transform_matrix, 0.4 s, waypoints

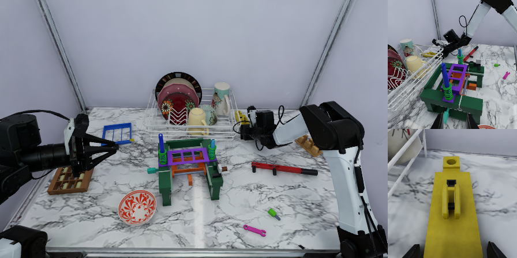R 574 -253 16, 85 14 -50, 16 -99 -1, 65. L 201 221 259, 43 -88 -19, -90 -42 -7, 24. Camera -186 11 652, 77 -1 -64, 0 -100 2
right matrix: 0.496 0.159 0.853 0.574 0.070 -0.987 0.143 -0.253 0.865 -0.012 -0.501 0.016; gripper: 0.065
left matrix: 0.022 -0.905 0.425 0.201 -0.202 -0.420 -0.885 0.221 0.979 -0.067 -0.192 0.259; gripper: 0.024

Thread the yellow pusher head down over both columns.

right matrix: 0.496 0.163 0.853 0.575 0.075 -0.987 0.146 -0.255 0.865 -0.009 -0.502 0.017; gripper: 0.066
left matrix: 0.026 -0.908 0.418 0.201 -0.200 -0.414 -0.888 0.221 0.979 -0.060 -0.193 0.259
